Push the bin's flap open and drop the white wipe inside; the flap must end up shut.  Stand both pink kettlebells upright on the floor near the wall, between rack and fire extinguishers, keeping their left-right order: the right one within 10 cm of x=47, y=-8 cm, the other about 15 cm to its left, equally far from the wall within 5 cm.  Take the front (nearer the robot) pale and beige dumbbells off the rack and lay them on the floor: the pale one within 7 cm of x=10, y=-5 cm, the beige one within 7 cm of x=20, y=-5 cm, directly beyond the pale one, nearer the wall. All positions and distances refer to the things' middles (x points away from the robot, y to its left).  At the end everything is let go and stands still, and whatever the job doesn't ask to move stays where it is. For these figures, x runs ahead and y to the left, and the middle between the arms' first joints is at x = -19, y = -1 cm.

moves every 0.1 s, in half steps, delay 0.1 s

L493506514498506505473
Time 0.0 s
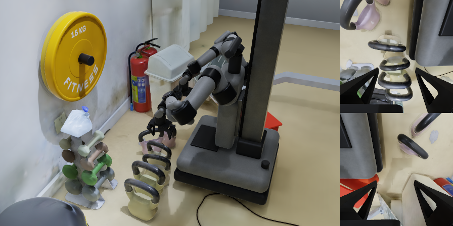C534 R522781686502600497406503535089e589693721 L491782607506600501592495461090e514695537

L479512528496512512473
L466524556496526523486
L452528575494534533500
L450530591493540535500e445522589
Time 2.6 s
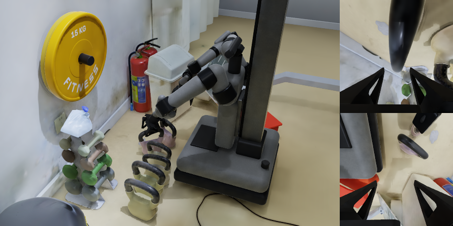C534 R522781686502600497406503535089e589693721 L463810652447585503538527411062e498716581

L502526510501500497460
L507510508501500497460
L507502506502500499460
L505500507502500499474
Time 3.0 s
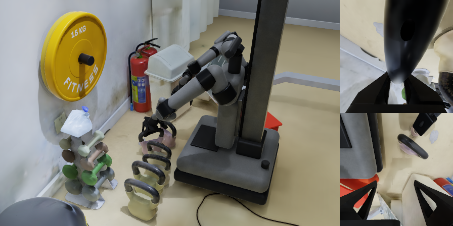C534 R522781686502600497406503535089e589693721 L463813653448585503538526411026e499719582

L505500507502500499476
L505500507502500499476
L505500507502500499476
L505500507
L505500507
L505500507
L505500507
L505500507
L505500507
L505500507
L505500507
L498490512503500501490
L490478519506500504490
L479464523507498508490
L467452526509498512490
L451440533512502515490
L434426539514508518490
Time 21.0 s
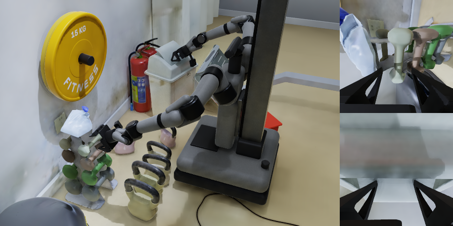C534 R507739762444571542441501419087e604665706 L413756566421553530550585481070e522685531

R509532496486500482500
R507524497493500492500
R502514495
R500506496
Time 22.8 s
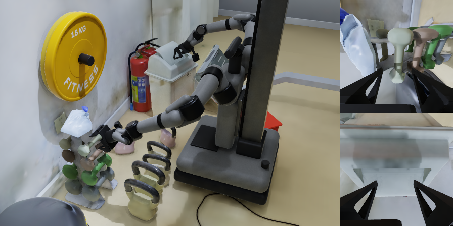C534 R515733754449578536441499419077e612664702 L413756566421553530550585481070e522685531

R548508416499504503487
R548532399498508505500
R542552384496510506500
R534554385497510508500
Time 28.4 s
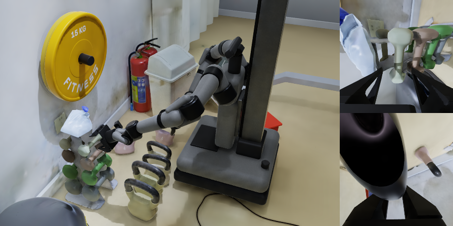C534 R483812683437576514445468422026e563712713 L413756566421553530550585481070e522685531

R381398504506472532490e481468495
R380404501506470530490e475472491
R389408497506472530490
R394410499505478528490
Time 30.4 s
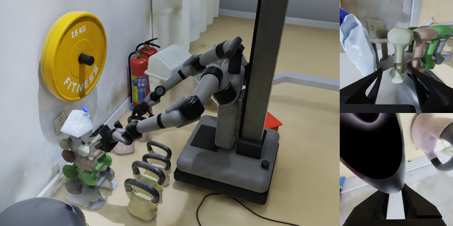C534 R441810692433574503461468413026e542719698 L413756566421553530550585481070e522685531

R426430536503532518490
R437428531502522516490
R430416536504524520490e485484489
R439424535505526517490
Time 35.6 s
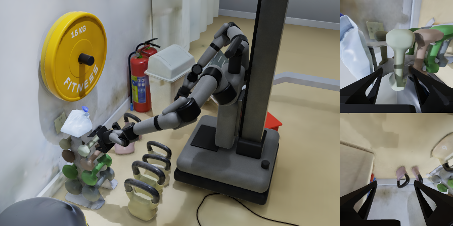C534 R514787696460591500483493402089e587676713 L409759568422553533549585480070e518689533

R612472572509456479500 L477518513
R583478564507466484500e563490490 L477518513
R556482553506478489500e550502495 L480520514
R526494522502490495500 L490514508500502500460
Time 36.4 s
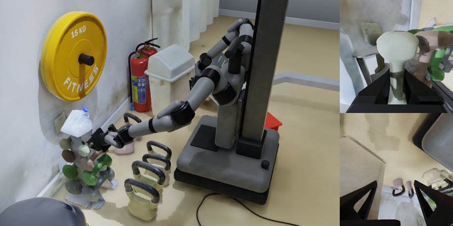C534 R536781711473596497514500401089e603671710 L404764572423554534549584479027e514695536

R503502497 L497496499500500500475
R503502497 L497496497501498502475
L497496497
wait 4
L490474502502500506490
L480450504504500511490
L472430505504500516490
L464408508506498519490
L461398509508498520490
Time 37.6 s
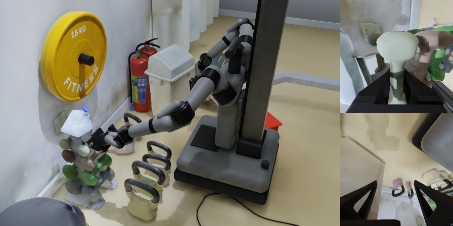C534 R536782710474596496515500401089e603671710 L404764572423554534549584479026e514694536

L459392512508500520490
L467392509506500519490
L475396508505500517490
L487402499505498517490
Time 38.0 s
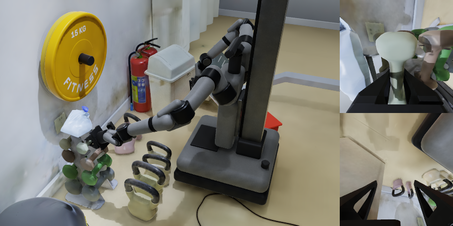C534 R536782710474596496515500401089e603671710 L402759572422552534548585479026e514693536

L498408501504500516490
L507408501505500517490
L507400497505500517490
L510394494504500520490
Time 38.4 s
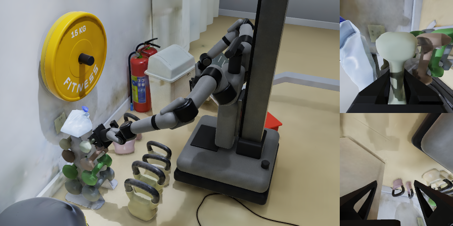C534 R536782710474596496515500401089e603671710 L409757571423553535549585479026e518688534

L512390491504498520490
L520402503500498511490
L526416516496498501490
L542426531494500490490
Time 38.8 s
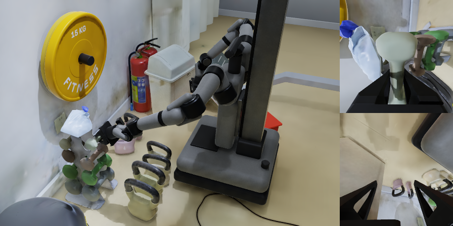C534 R536782710474596496515500401089e603671710 L417753570425558532553581476026e525682531

L552430539492500486490
L559434545490500487490
L558438548489500487490
L562446557490500485490
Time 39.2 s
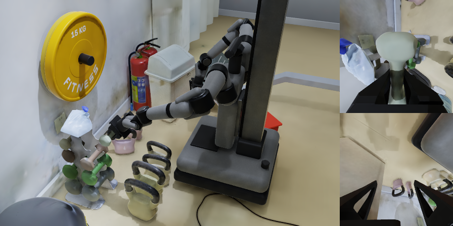C534 R536782710474596496515500401089e603671710 L434753577441576526570565470026e532676529

L563454567490500485490
L560462581491502488490
L557468589494502490490
L550476599495504493490
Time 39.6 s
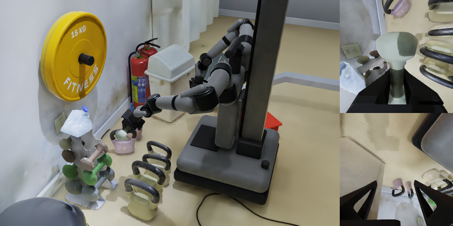C534 R536782710474596496515500401089e603671710 L449755587455587518581549467026e535673530

L549482607496506495490
L548488610499506496490
L548490610499504496490
L548492610498504494490
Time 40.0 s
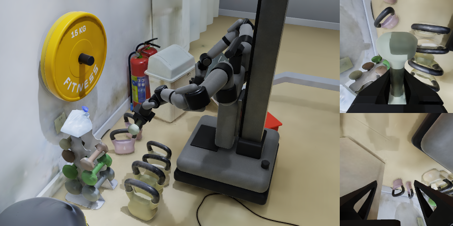C534 R536782710474596496515500401089e603671710 L464760606467593514587536466026e524676536

L551496611498506494490
L554496614500506494490
L556498613500506494490
L556500613501506493490
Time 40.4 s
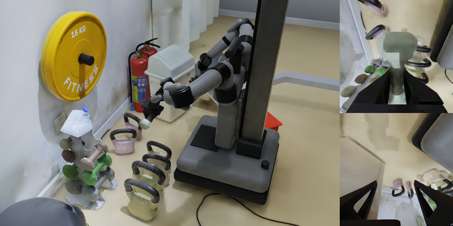C534 R536782710474596496515500401089e603671710 L477765624478597509591524465026e510683548

L556502613501504491490
L554512608499504492490
L553520601499504492490
L555534594501502491490
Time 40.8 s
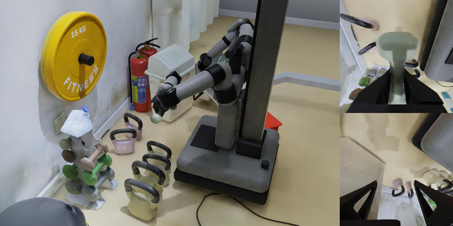C534 R536782710474596496515500401089e603671710 L490772642489599505592512464026e499695566

L553542591501502491490e479560594
L550558583501504491490e489558586
L546566572501504493490
L537580556
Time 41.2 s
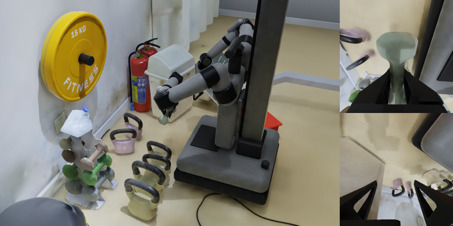C534 R536782710474596496515500401089e603671710 L500786656497600503593504464026e496709581

L530586544502502499490
L523590532e513550538
L519590531504504500490e515542533
L517586532506504500490
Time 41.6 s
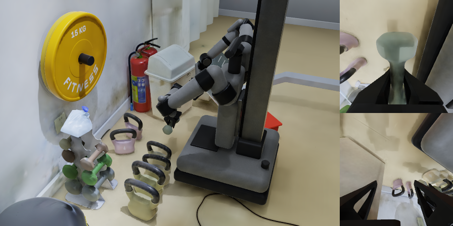C534 R536782710474596496515500401089e603671710 L504808658498600500594501465026e499723589

L517588532507504501490
L516584530507504501490
L516580530504504500490
L514556531506504500490
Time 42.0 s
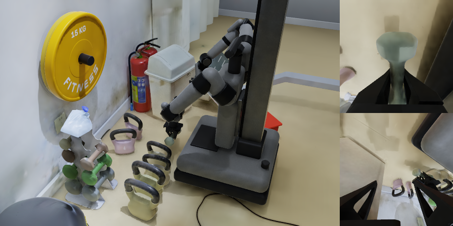C534 R536782710474596496515500401089e603671710 L506830658498600499594501465026e503733593

L513534533507504501490
L511520534507506501490
L507518534507506501490
L505516528507504501490
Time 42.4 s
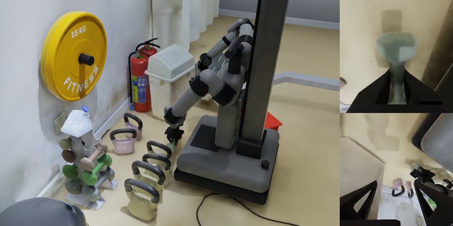C534 R536782710474596496515500401089e603671710 L508839659499600500593501464026e507739596

L504516526505504502490
L507510519502504499490
L511502513
L512494515504504499533
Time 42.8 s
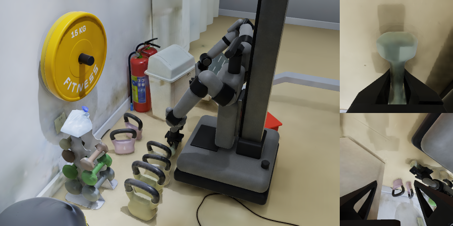C534 R537782710474596496515500401089e603671710 L508844658499600499593501465026e509741597

L510494513504504499533
L506492515503504501528
L505496507502504499508
L506496504
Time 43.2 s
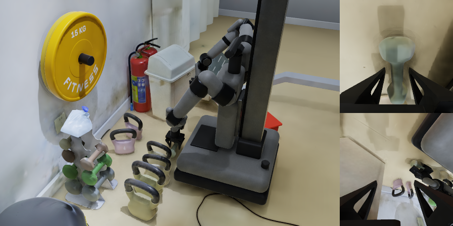C534 R537782710474596496515500401089e603671710 L509844659499600500593501464057e509741597

L503496503
L504496505
L506496504
L503498503
hold
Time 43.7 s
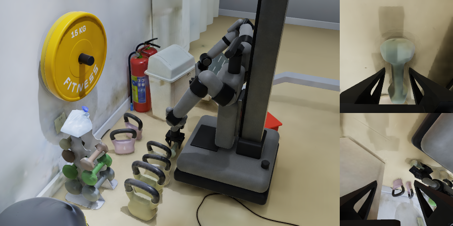C534 R537782710474596496515500401089e603671710 L509843660499600501593501463058e508741597

hold
hold
L499476498
L498452501
L490412497
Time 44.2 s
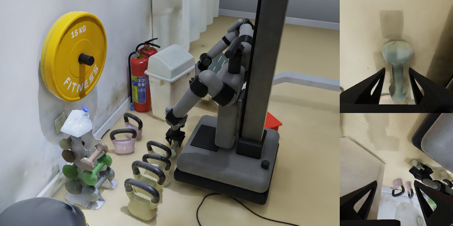C534 R537782710474596496515500401089e603671710 L510838662500600503592501461058e506737596

L481388486497498503500
L467372470499496509513
L457374457503496512513
L444394423501498514507
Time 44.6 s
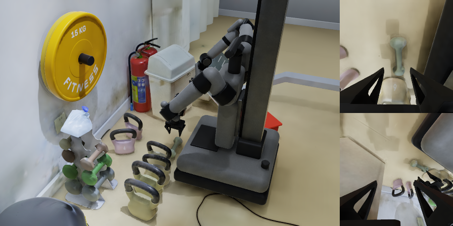C534 R537782710474596496515500401089e603671710 L507813659497600504592504461069e501726587

L433408406501496519500
L424422390502494521500
L426432385504496522500
L418438386508496525500
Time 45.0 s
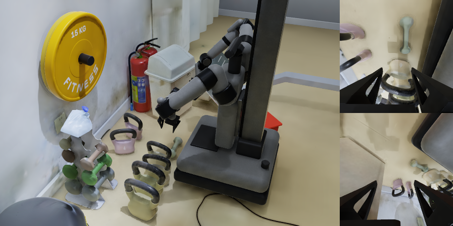C534 R537782710474596496515500401089e603671710 L494796641484598509591518463070e499709568

L419444384505496524500
L410448387508496525500
L404450390509498529500
L404462388509498529500
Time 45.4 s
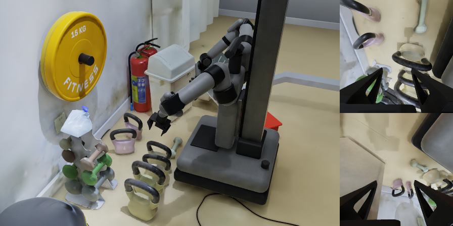C534 R537782710474596496515500401089e603671710 L480786623469594515587534464070e507693550

L401468391508496527500
L393476394509496529500
L385484389508496531500
L390492391510496530500
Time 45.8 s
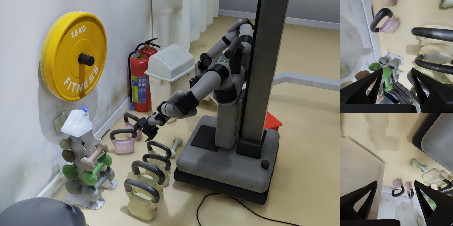C534 R537782710474596496515500401089e603671710 L460780604452585523578553467070e518684538

L393496394510496530500
L394496396510496530500
L397498397511498528500
L400500400510498526500
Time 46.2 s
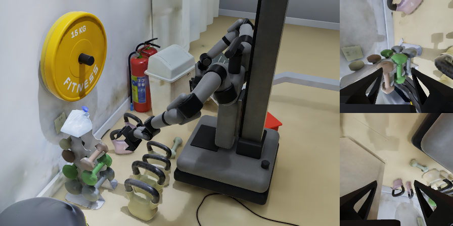C534 R537782710474596496515500401089e603671710 L437777586434569530563572473070e521686534

L404502400508498527500
L429506425506498519500
L454512454504500511500
L481510486504500505500e494526496
